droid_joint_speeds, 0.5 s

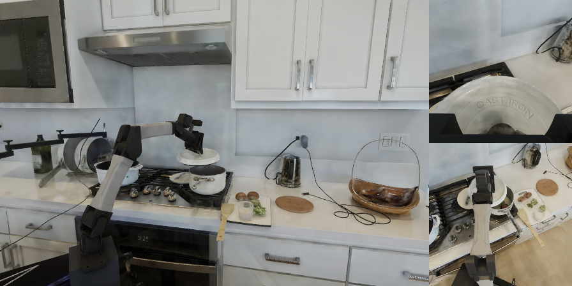R joints 23 122 124 -29 0 0, 552 236 242, 82 34 -47, 39 -92 0, 35. Camera -25 -814 497, 54 83 -17, 84 -54 1

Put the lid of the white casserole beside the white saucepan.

[-0.13, -0.05, -0.34, 0.26, -0.01, 0.01, 1.00]
